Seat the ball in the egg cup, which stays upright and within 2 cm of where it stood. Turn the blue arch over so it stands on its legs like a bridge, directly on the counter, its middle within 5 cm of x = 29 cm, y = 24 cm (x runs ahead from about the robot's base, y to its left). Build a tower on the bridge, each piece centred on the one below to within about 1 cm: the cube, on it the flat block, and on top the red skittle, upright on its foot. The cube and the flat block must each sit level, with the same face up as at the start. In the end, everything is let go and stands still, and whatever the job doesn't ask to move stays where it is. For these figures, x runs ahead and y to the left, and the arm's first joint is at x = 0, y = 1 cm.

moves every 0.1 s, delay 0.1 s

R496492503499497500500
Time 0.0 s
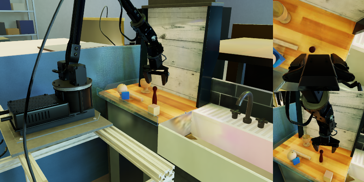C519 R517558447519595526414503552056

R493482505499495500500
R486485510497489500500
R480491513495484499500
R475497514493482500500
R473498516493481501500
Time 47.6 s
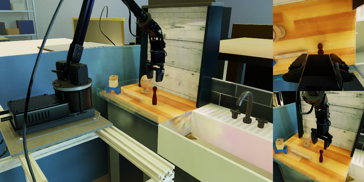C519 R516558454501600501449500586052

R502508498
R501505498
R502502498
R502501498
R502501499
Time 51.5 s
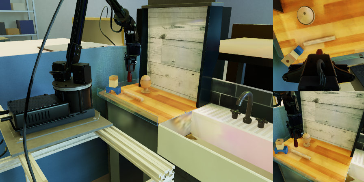C519 R490551472500600500452500588016

R476486519500499500490
R475485522
R482491515
R485495511
R484494512
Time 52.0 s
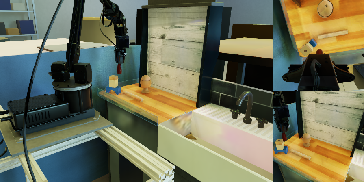C519 R481546479500600500452500588016

R486492512
R485494511499499498490
R489496508
R493496507
R496500504
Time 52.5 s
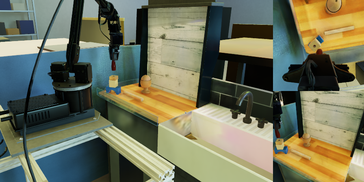C519 R475544484500600499452500588016

R498504502
R499507502
R500507502
R499507502
R499503501
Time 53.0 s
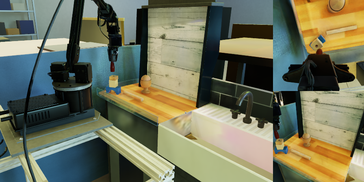C519 R474546485500600499452500588016

hold
hold
hold
R503505501501499499490
R505511501502499500490
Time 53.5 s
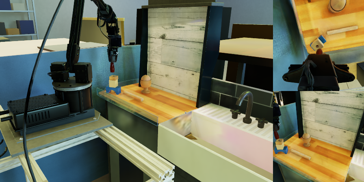C519 R474547486501600501452500588016

R504512501
R503511500
R502508500
R501505499
R501502499500500500526
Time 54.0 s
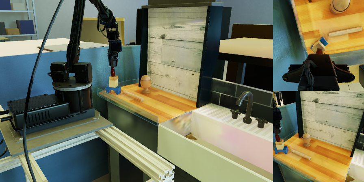C519 R474551486501600501452499588016

R501501500500500500526
R502500499500500500520
hold
hold
hold
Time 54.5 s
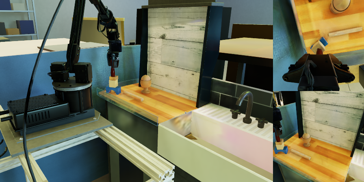C519 R474551486501600501452499588041

hold
R501486500
R500474500
R502459498
R503446499
R510458493502500499515
R513476488501500499515
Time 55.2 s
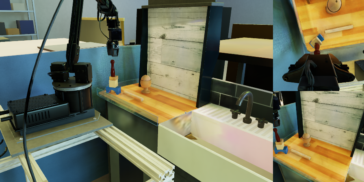C519 R475536484500600500452500588048

R513486486500500500508
R511490487
R509491489
R506493492
R505493494
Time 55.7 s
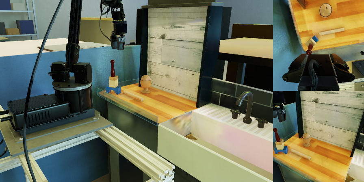C519 R480532480500600501452500588055

R505494493
R505494493
R505494493
R505494494
R503495496
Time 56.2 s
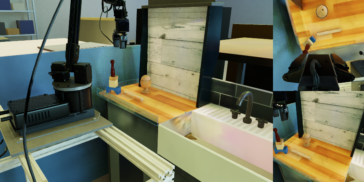C519 R483530477500600500452500588055

R501496497
R500497498
R500498499
R500497498
R500497498
R500498499
hold
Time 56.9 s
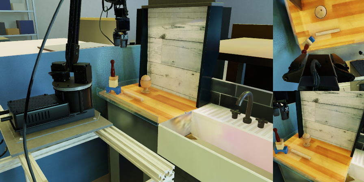C519 R483529477500600501452500588055

hold
hold
hold
hold
hold
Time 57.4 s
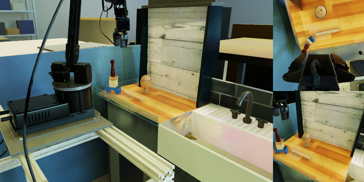C519 R483529477500600500452500588055

hold
hold
hold
hold
hold
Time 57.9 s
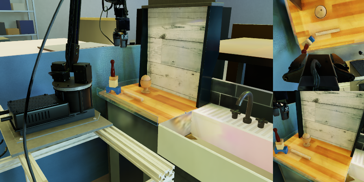C519 R483529477500600500452500588055

hold
hold
hold
hold
hold
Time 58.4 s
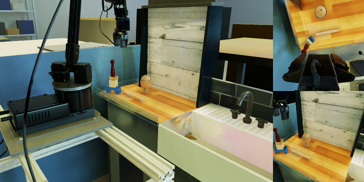C519 R483529477500600500452500588055

done
